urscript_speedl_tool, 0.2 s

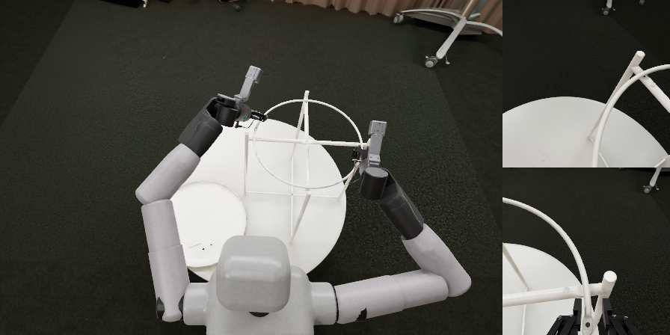R 393 869 592, 22 55 80, 97 -4 -24, 21. L 37 877 750, 45 73 52, 83 -13 -54, 21. Camera 1376, 0 86 51, 100 0 0

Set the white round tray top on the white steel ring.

speedl(in_tool([0.026, 0.000, -0.020, 0.01, 0.00, 0.00]), a=5) # right
rq_move(176) # right
speedl(in_tool([0.015, 0.000, -0.018, 0.00, 0.00, 0.00]), a=5) # left
rq_move(175) # left
